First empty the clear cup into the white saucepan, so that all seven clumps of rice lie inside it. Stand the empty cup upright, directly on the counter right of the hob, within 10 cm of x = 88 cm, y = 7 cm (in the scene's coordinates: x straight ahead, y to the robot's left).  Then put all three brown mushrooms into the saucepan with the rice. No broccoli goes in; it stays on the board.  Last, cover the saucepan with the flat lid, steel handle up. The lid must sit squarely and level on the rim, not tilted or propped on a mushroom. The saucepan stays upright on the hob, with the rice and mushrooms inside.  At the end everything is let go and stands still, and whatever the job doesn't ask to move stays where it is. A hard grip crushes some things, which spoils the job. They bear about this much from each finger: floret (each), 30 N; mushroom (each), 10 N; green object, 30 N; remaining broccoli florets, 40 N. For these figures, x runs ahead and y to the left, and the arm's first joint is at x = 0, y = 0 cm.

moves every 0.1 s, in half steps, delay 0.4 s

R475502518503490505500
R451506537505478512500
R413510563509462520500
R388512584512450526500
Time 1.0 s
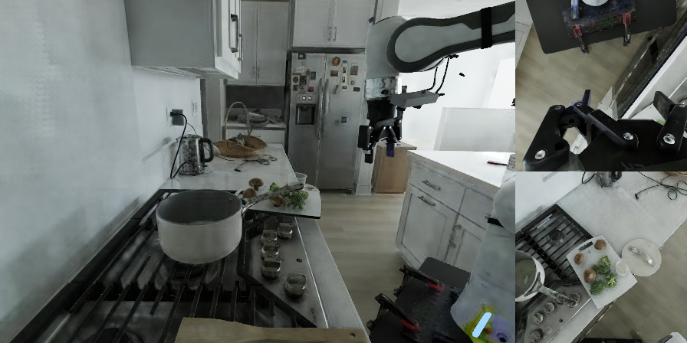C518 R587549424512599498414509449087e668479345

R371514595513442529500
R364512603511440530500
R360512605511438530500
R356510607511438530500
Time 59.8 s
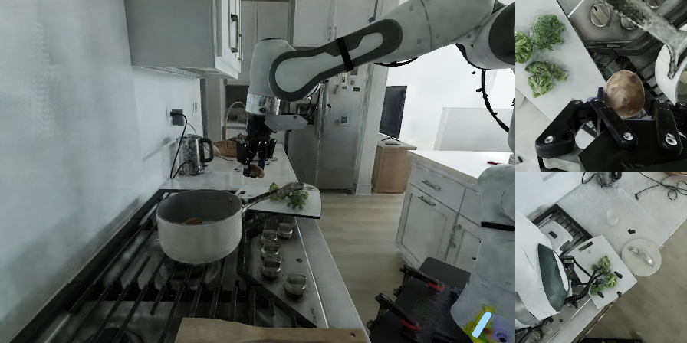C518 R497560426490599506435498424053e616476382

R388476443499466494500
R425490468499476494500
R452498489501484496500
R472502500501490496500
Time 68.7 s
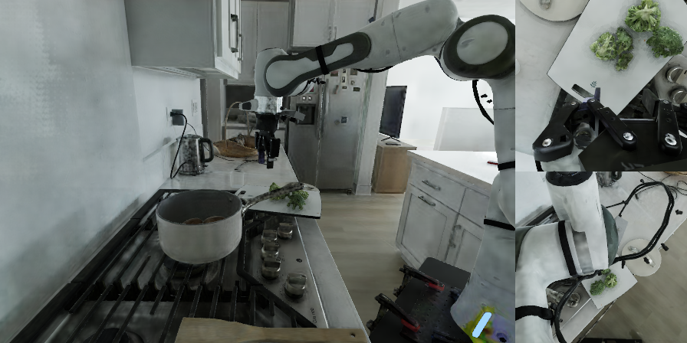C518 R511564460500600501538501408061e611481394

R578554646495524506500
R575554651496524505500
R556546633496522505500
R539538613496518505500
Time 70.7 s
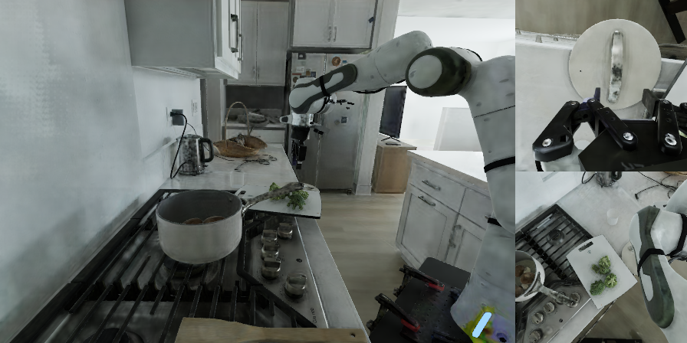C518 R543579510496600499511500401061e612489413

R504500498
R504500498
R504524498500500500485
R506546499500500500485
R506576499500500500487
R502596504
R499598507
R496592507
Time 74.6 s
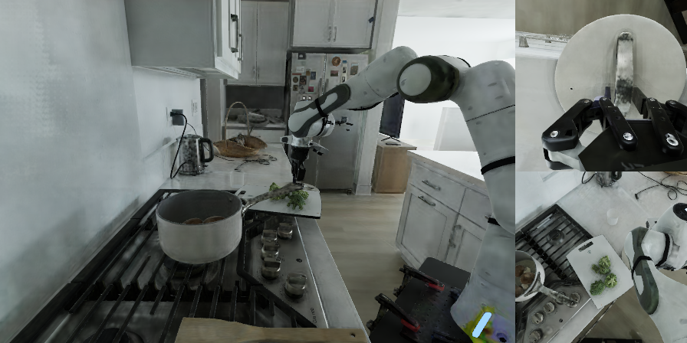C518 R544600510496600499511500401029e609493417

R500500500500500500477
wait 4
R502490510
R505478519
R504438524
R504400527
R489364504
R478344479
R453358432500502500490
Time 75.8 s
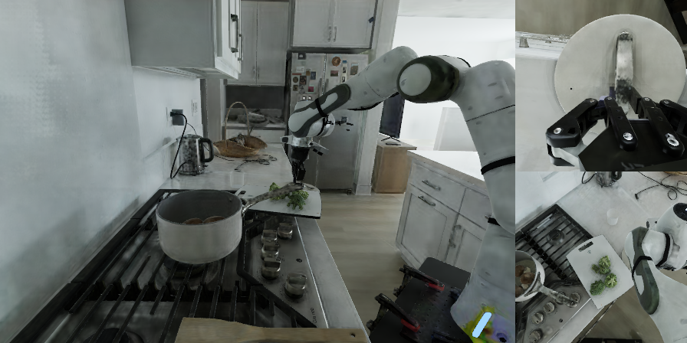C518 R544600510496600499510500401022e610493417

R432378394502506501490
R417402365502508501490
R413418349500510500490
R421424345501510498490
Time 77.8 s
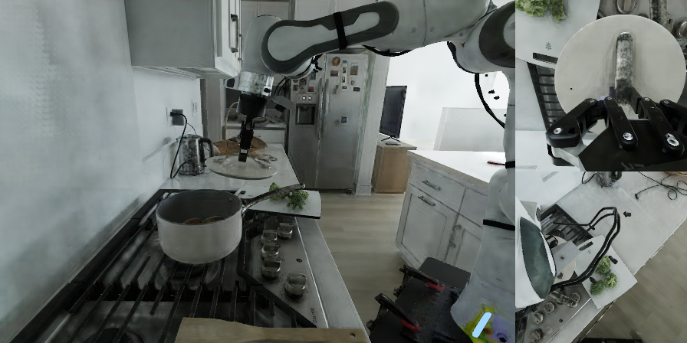C518 R490548420485599497503498400022e614477385

R401528415503510503490
R425536456503510503490
R445536488503510503490
R460518511505508504490
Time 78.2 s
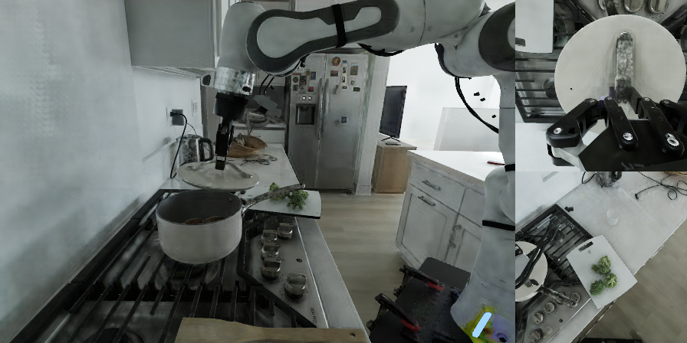C518 R478548399484599498501498400022e608479382

R469500516505508504490
R474486515503508505490
R476482514503508505490
R477482515505506504490
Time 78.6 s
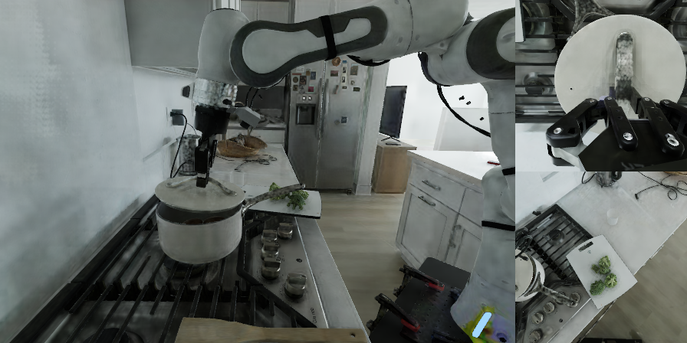C518 R470556388484599498500498400022e601483381

R478484513505506504490
R480488512503506503490
R486494507
R492500504
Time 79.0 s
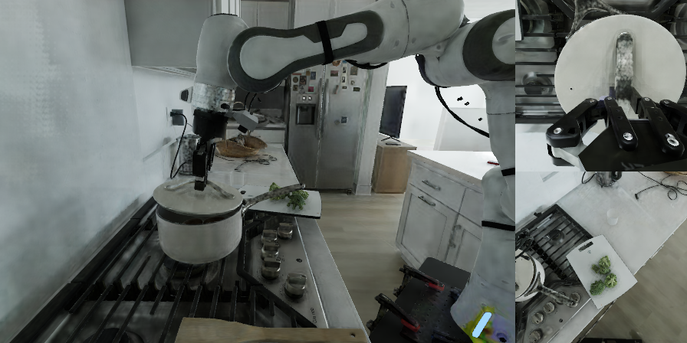C518 R469556389483599498500498400022e600484381

R497504500
hold
hold
R504498498
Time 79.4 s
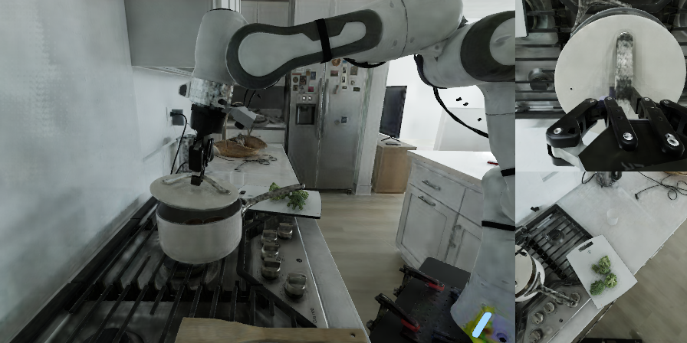C518 R467554390481598500497499400022e600484382

R506498499
R506498499
R504498501
R504498501
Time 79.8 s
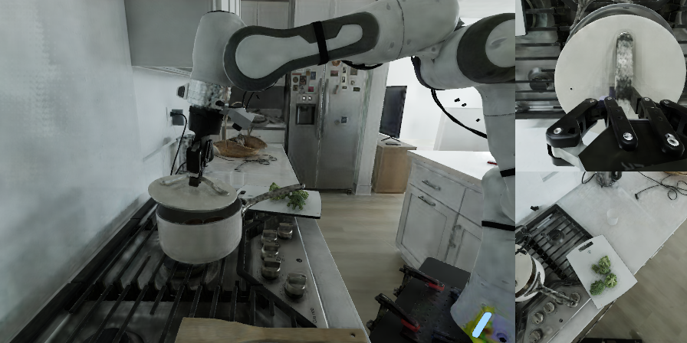C518 R466555390482598500497499400022e599485382

hold
hold
hold
hold
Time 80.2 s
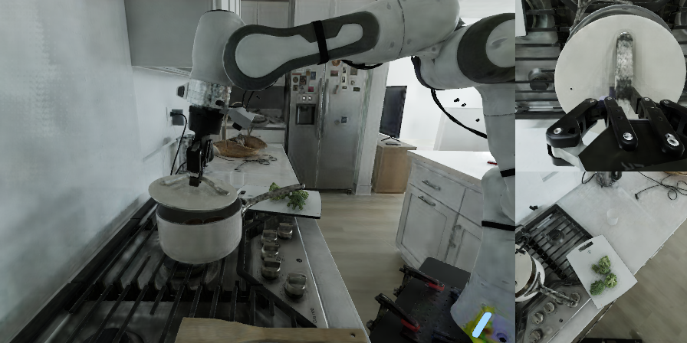C518 R467555390482598500497500400022e599485382

R507512498
R513522497
R513524497
R514528499500500497490
R511526499
R508522499
R508518499500500500490
R508516499501500498490
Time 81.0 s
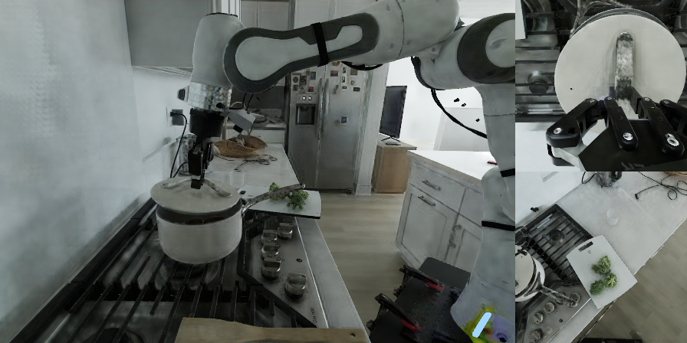C518 R468557390484599500497500400022e599485382

R510514501500500497490
R510514501499500494490
R510514501499500492490
R506514499501500490490
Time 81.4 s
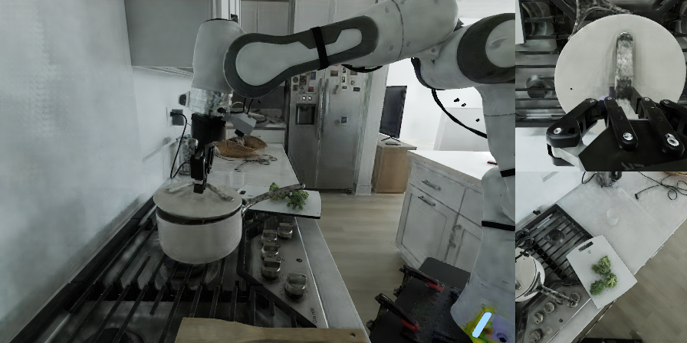C518 R469559390485599500497499400022e599485382

R506516499500500487490
R506518502499500486490
R505518504499500486490
R505518504500500487490
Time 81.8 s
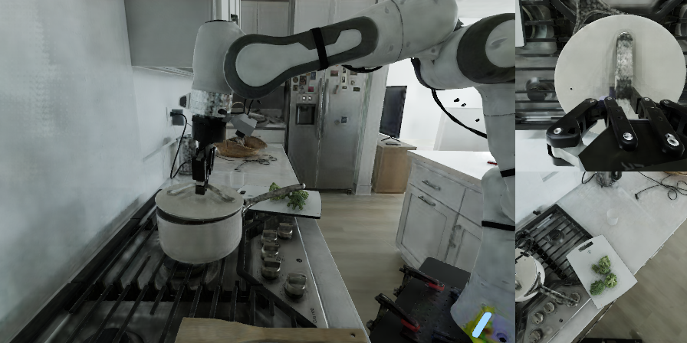C518 R470560390487599500497500400022e598485382

R502516504501500490490
R500514503501500493490
R500512503
R500510503
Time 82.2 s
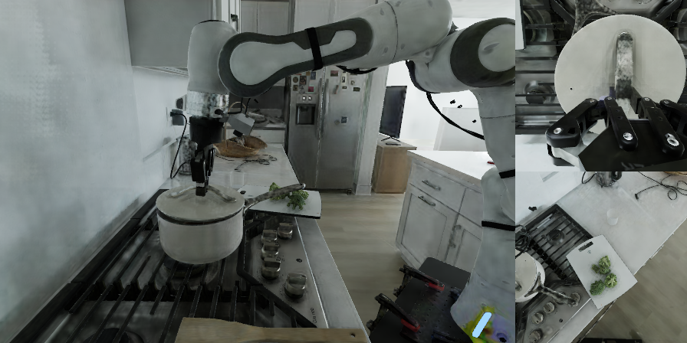C518 R470560390492600500498500400022e596487382

R502510504
R502508504
R502508504
R502504504
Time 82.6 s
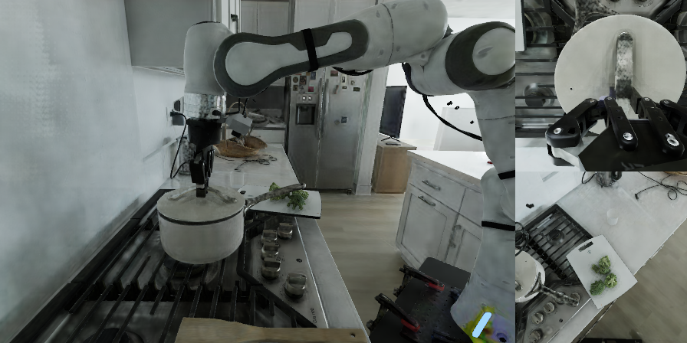C518 R470561390494600500498500400022e594488382

hold
hold
hold
hold
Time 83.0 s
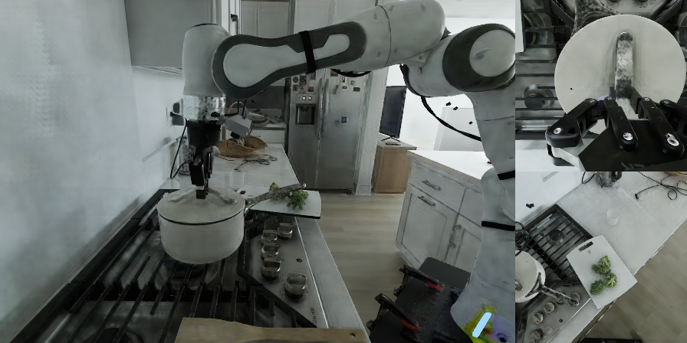C518 R470562390495600500498500400022e594489382

hold
R500496500500500500540
R500494500500500500540
R500488500500500500540
R500484497499500502540
R499468492499500502540
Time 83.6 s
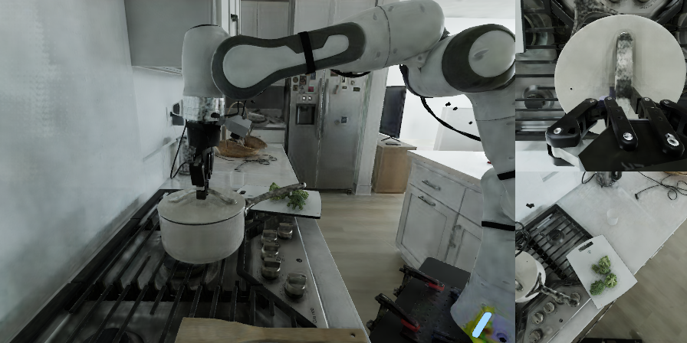C518 R470563390496600500498500400022e593489382

R501454490497500500539
R501424490497500500531
R500402487497500500522
R497406485497498500513
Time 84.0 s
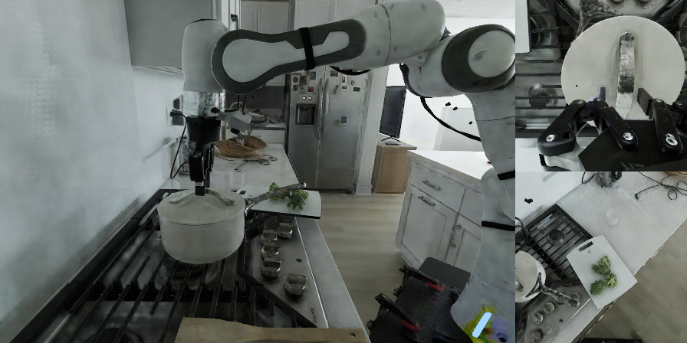C518 R470559391496600501497501400052e594489382

R494422482497498500505
R491458482
R487490484
R483512486
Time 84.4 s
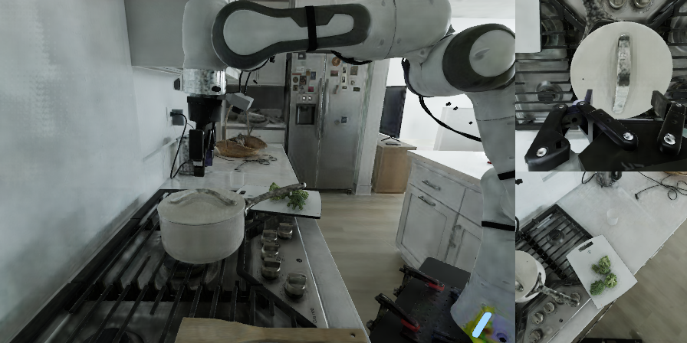C518 R471547392496600501496501400084e594489382

R482522487
R482522487
R483520486
R486514486
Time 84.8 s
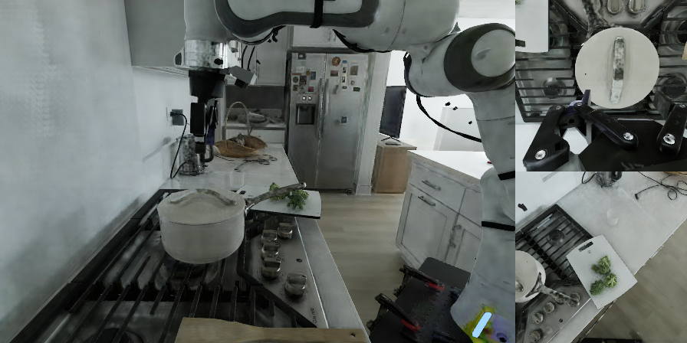C518 R473537392496600501496501400087e593489382

R489508488
R492502494
R494498498
R497496500
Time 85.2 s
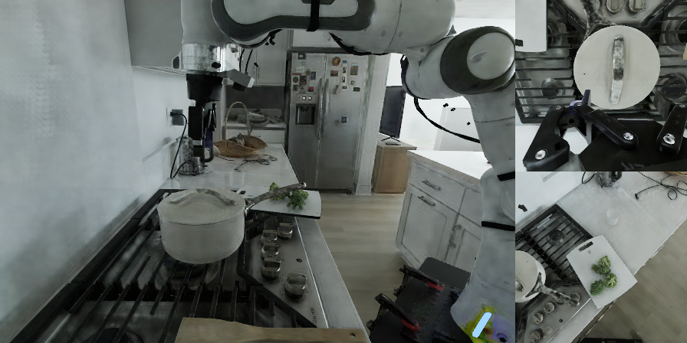C518 R472539391497600501496501400087e592490382

hold
hold
hold
hold
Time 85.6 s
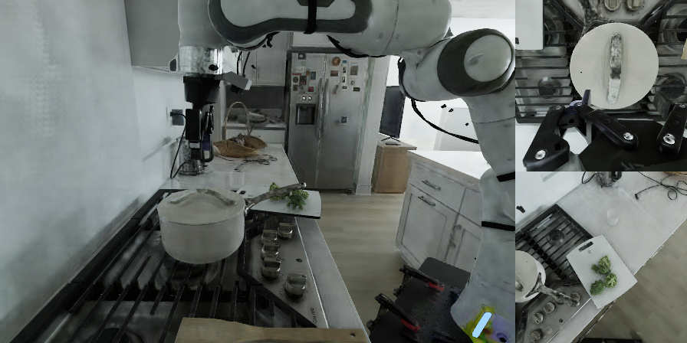C518 R471540390497600500497500400087e591491382

hold
hold
hold
hold
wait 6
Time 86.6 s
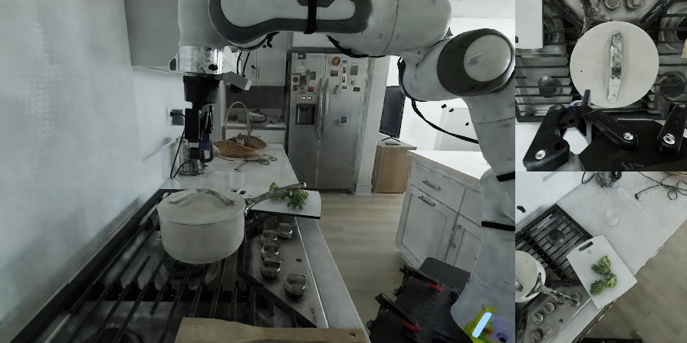C518 R470540390496600500497500400087e591491382

done
